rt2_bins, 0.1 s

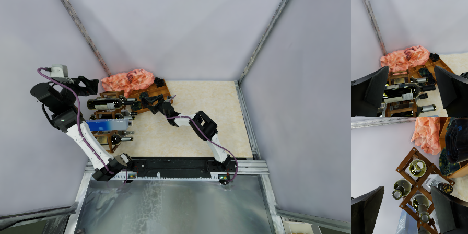R 406 194 184, 71 70 -4, -10 4 -99, 86. L 311 409 506, 100 -9 0, -9 -100 1, 86. Camera -140 -20 973, 47 2 -88, 1 -100 -2

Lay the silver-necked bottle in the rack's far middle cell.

1 128 128 128 128 128 128 0 128 128 128 128 128 128 0
